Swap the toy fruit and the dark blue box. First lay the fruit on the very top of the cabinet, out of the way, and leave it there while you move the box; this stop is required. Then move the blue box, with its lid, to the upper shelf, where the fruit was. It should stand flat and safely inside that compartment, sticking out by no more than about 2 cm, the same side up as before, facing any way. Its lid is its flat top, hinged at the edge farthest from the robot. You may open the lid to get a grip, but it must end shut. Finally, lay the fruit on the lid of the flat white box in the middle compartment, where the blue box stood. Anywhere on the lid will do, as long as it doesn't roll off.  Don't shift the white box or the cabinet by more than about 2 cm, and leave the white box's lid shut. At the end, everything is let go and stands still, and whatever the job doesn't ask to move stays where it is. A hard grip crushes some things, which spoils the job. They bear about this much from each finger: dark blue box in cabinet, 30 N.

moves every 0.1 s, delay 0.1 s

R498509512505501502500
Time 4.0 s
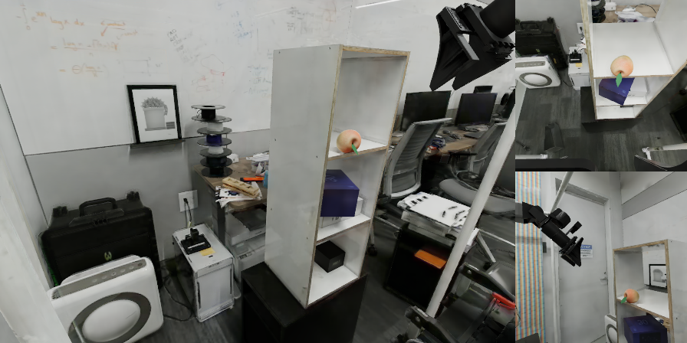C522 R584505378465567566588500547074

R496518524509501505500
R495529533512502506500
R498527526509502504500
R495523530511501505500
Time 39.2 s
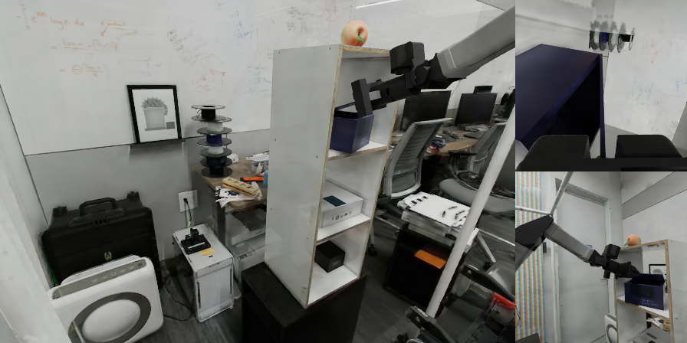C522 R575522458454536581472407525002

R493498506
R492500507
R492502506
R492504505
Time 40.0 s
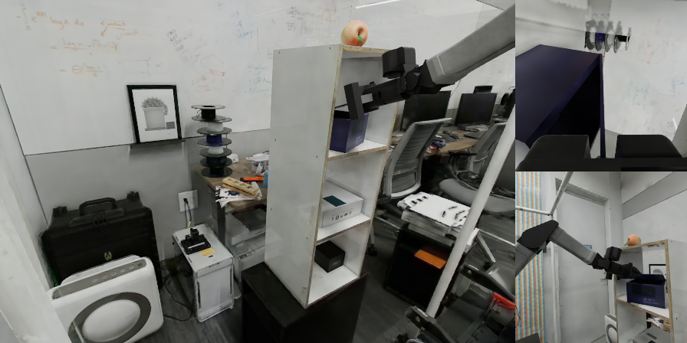C522 R572523461453533582473406523002

R497505500
R497505500
R497505500
R497505500
R497505500
R498504499
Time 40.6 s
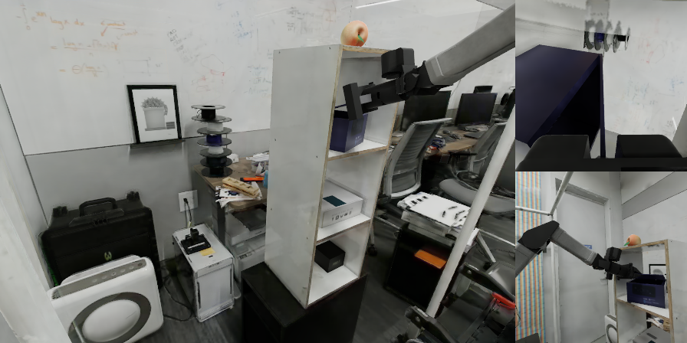C522 R572524461454533582474406522002

R499504499
R499504499
R499504499
R499504499
R500504499
R500503499
R500503499
R500503499
R500503499
R500503499
R500503499498500499535
R500503499498500499535
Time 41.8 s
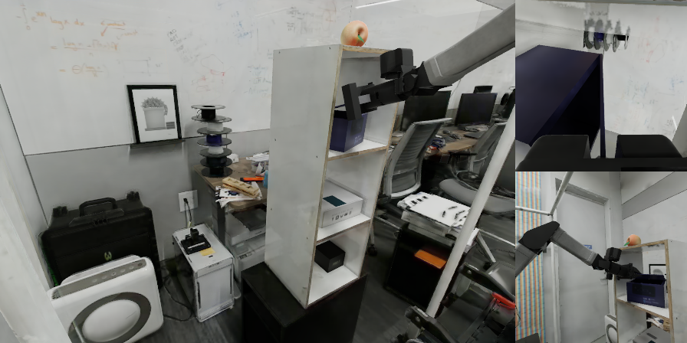C522 R571524461454533583474406523007

R500502499499500499525
R502496501
R504492502
R504492502
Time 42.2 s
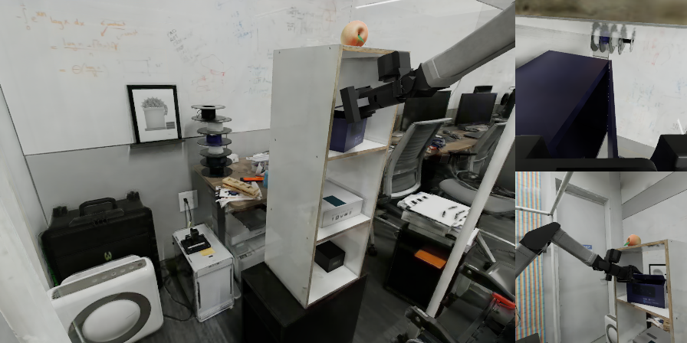C522 R570527461454536581473407525037

R503492502
R512484495500501503500
R520477488498501505500
R526468481497501507500
R534460476497502508500
R535453475498501510500
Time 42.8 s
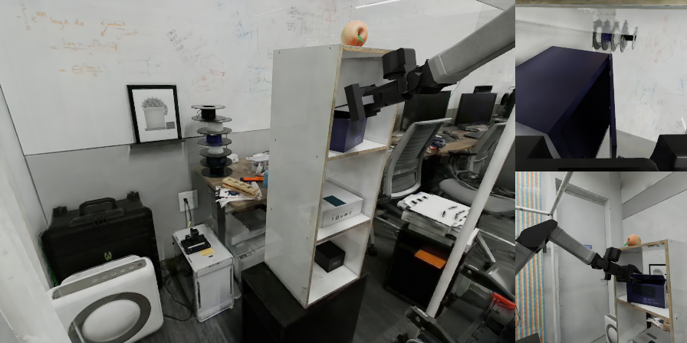C522 R575524458455537581474408528037

R533456474498500510500
R515473490497499508500
R499489506495499506500
R483503521495498504500
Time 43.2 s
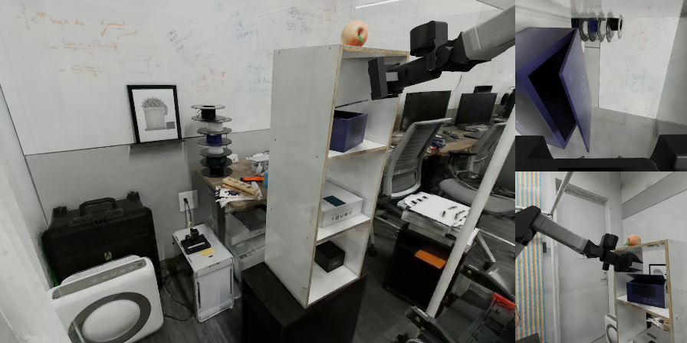C522 R585510455456532584481405527037

R477510531496497503500
R480520522494497502500
R482533513492497501500
R484538508492498500500
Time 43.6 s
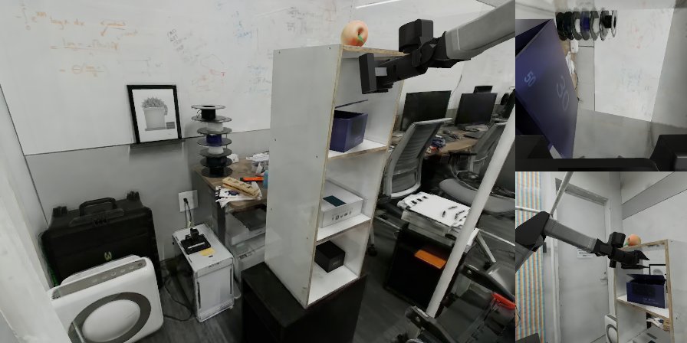C522 R581509465456531584483405526037

R487528505494498501500
R490529503495498501500
R493527500495499501500
R494525500497499501500
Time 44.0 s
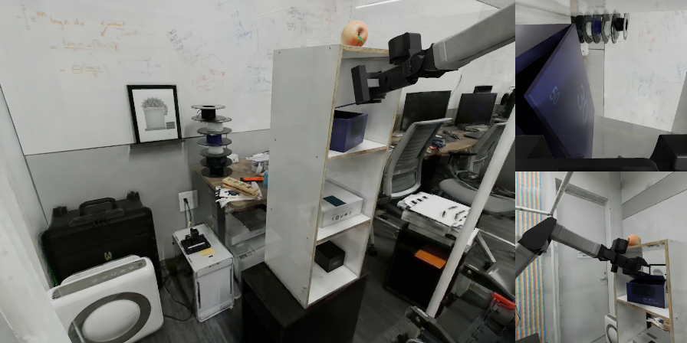C522 R579517467456536582481407531037

R494522500497499501500
R494521499498499501500
R494519499
R494519498498498501500
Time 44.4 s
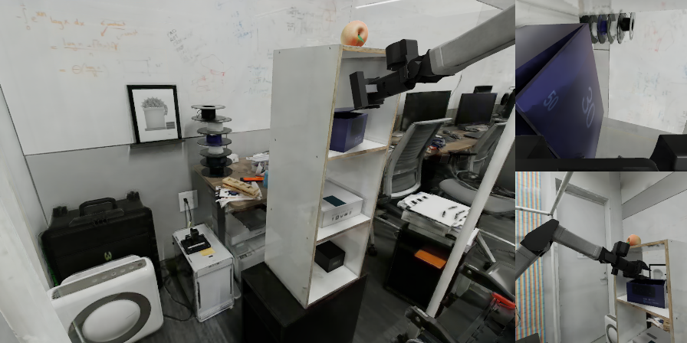C522 R579522468456538581481408533037

R494520498
R494522498
R494523498
R495523497
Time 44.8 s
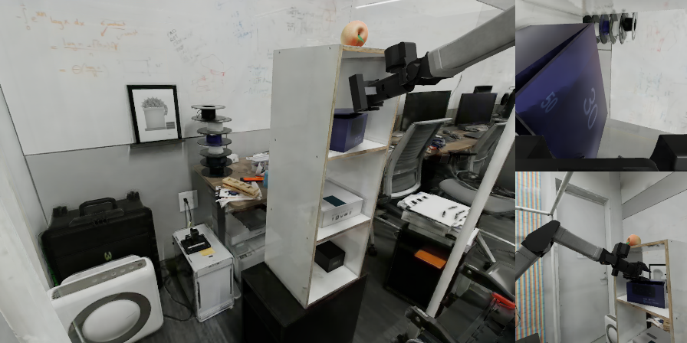C522 R579524468456539581480408534037

R495520497
R495516497
R495513498
R495512498
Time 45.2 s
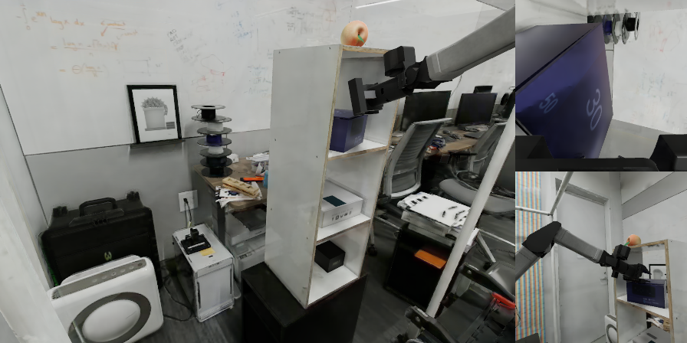C522 R579526468456540581480408534037

R495513498
R495513497
R495512497
R495508498
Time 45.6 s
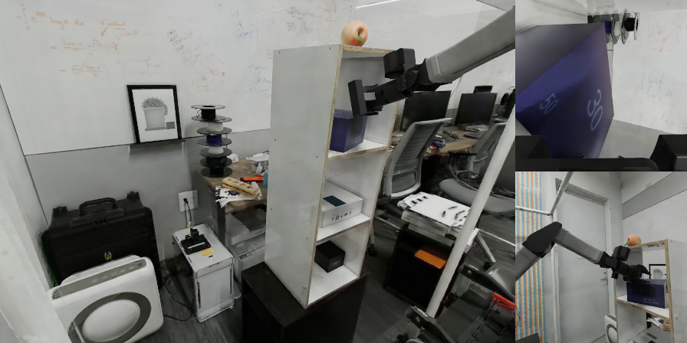C522 R579527468456538581480408533037

R496508498
R496508498497499501500
R497508497497499500500
R497508497497499500500
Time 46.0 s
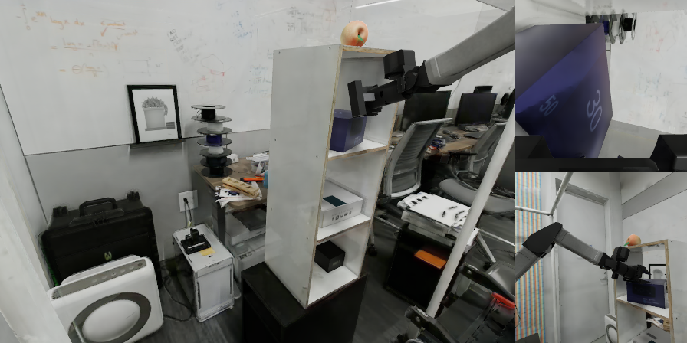C522 R579527468456537582481407532037

R497508497497499500500
R497508497497499500500
R497508497497499500500
R497508497497499500500
R497508497497499500500
R498507497497499500500
R498507498497499500500
R498507497497499500500
R498507498
R498507498
R498507498
R498507498
R498506498
R498506498
R498506498
R498506498
R499506498
R499506498
R499506498
R499506498
R499505498
R499505498
R500505498
R500505499
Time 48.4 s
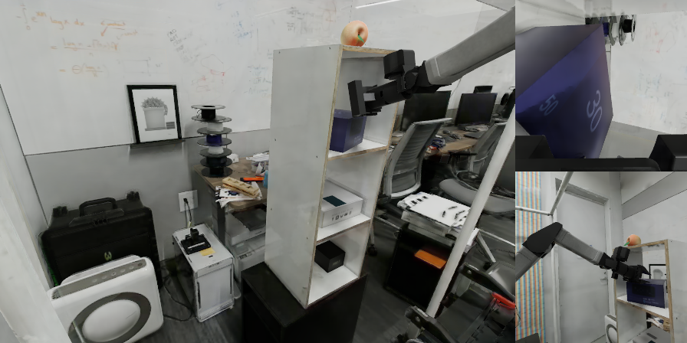C522 R578527468455537581482407532036

R500505499
R500504499
R500503499
R500504499
R498488503506500504500
R496473507514500508500
R494465509515500509500
R494456510518500510500
R499446506516501509500
R504436502516502508500
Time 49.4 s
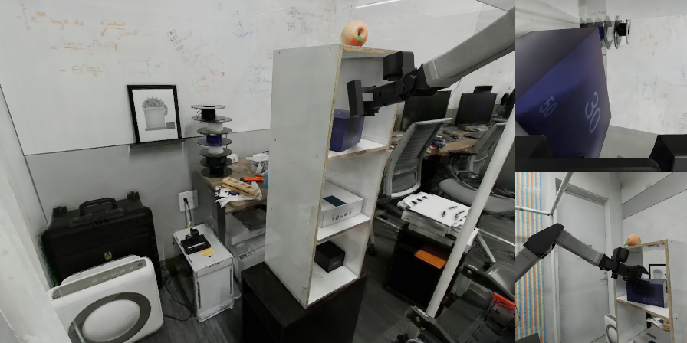C522 R576527468452534581486406531036

R515432490515504510500
R522428478514504513500
R522428481514505512500
R520429494516506509500
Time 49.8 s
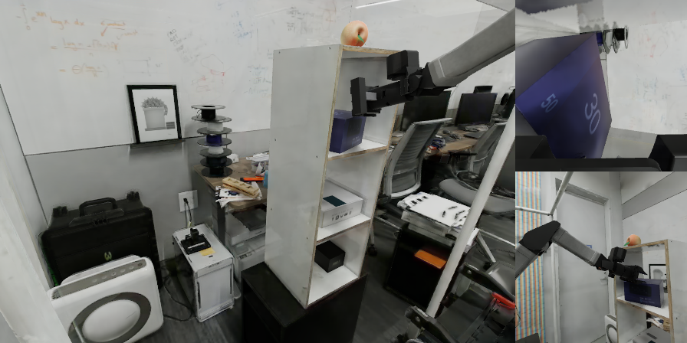C522 R576527462449534579490406534035

R519428506519507507500
R519428507520507506500
R519428507520507505500
R519428507520506505500
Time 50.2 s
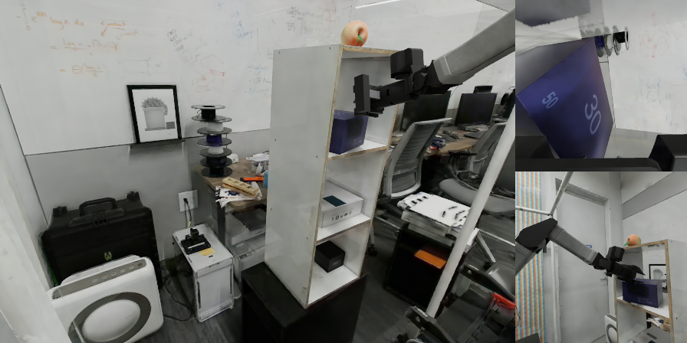C522 R576527460448534578493407536035

R518429508520506504500
R516429509520506504500
R520428497519506507500
R520437496517505507500
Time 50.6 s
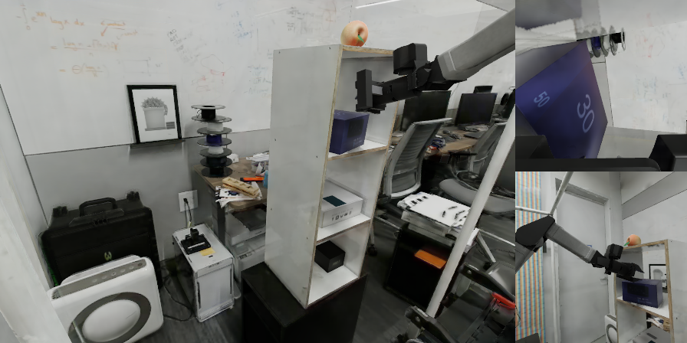C522 R576522459448532579495406534036

R524450486512506509500
R525462482508506511500
R526472473504506512500
R519472484505505510500
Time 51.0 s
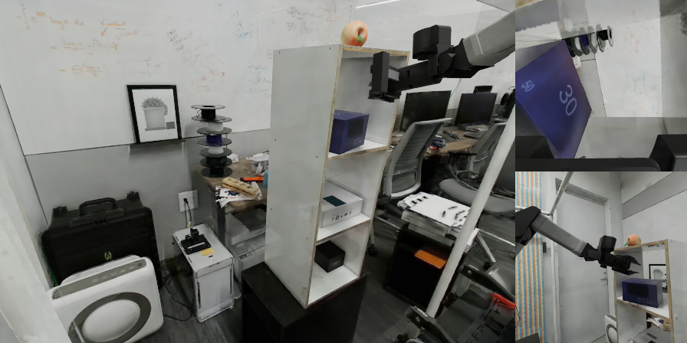C522 R583514451450528582502406533036

R514463485505505514500
R510459483503506519500
R506460480499507523500
R502458482498508525500
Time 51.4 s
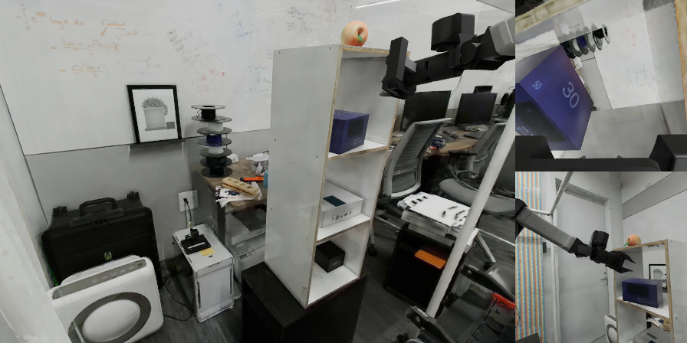C522 R587509443451526583515409538036

R497462487496509526500
R494470489494509525500
R491476490491509525500
R487476490491508526500
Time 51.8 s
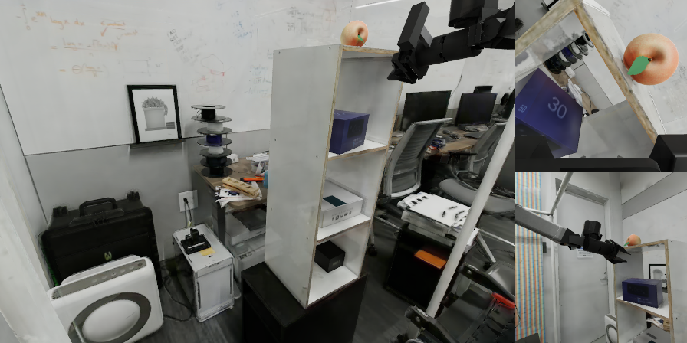C522 R587499437452520586539418541036

R488469491492509527500
R489460492494510528500
R489452493496510528500
R488450493497510527500
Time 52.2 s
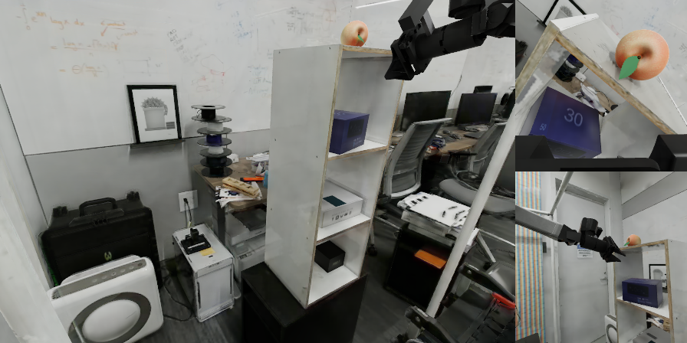C522 R584498432454523586560437549036

R487451494497509527500
R487454494497509526500
R488457495496509527500
R488458496495510527500
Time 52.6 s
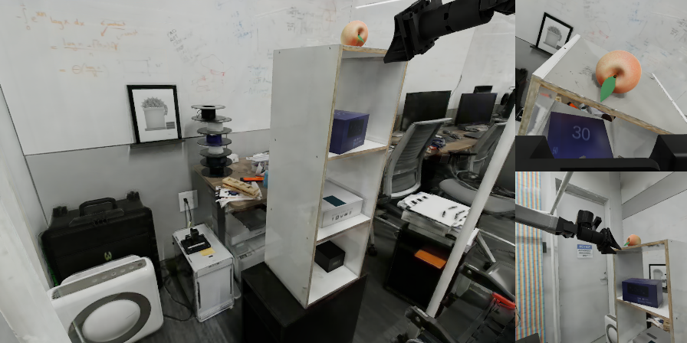C522 R580489428456520588577457548036

R488458500495510527500
R487457504496509527500
R489463510498508523500
R490473515500506518500
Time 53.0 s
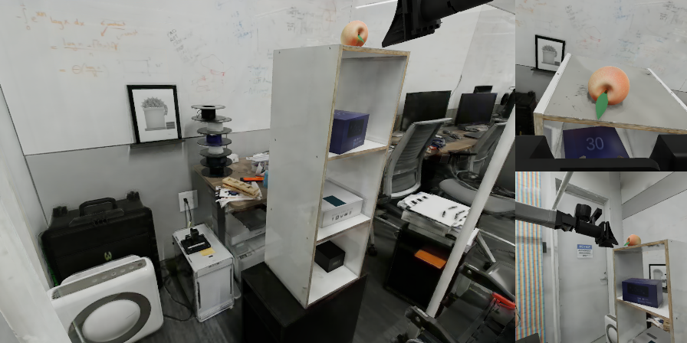C522 R576481426459517589588481544036

R491483518501505513500
R491492520500504510500
R491496522500504508500
R491494522501503507500
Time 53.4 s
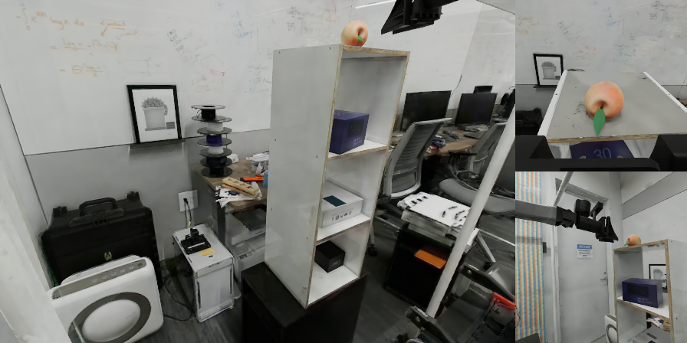C522 R575476427460514591591494541036

R491490521502503507500
R493489519503503506500
R495490517504503504500
R496492515504502503500
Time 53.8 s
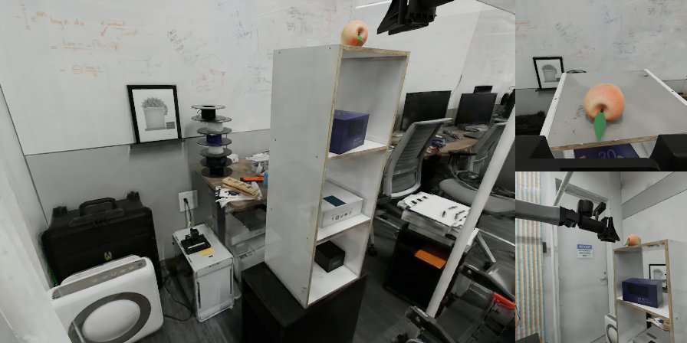C522 R574476429461515591592500540036

R496493515504502502500
R496493515505502501500
R496493515505502501500
R497494513505502501500
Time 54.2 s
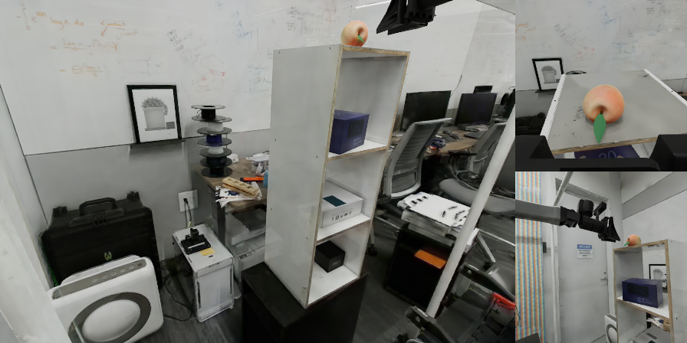C522 R574476430461515591592501539036

R497491509505501501500
R497487505505500502500
R498486503505500502500
R498489501504500501500
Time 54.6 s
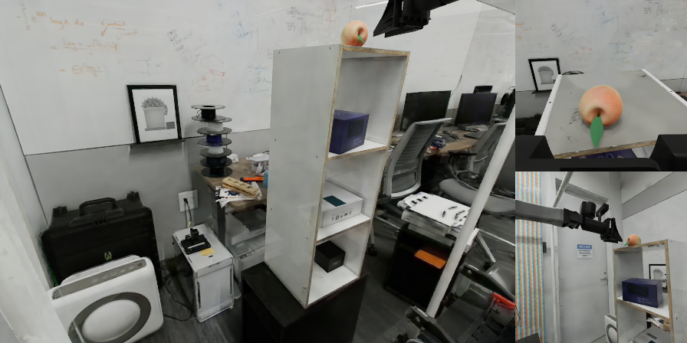C522 R573476433463513592593501538036

R499496500
hold
R500502499
R500502499
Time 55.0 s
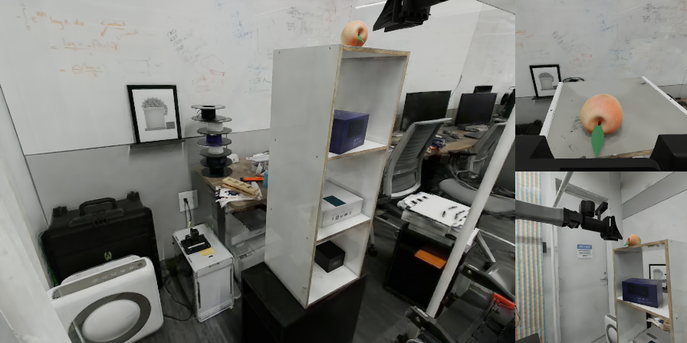C522 R573474433462510592593501538036

R500502499
R500502499
R500502499
R500502499
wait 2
R501502500
R498503506500500500538
R496505512500500500538
R494507518499500499525
R493509521
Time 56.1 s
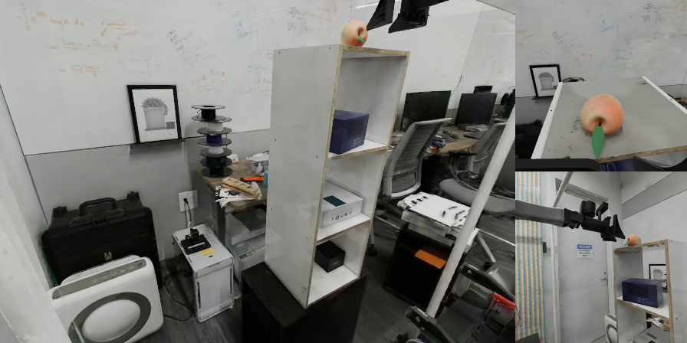C522 R572474435462510592593501538073

R491508525
R490506528
R492504522
R493506519
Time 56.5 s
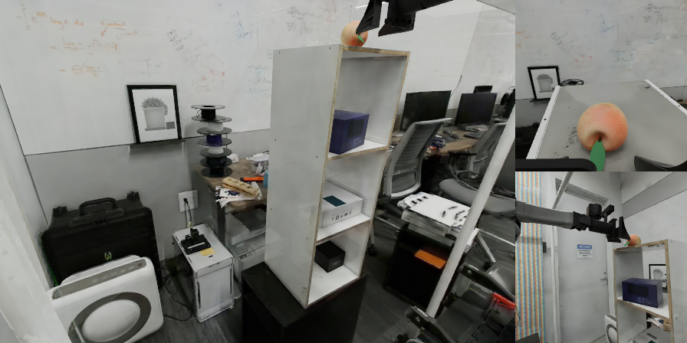C522 R569475443462509592593501538074

R495509516496500498500
R495510515496500498500
R496514514495500497500
R497518512494500497500
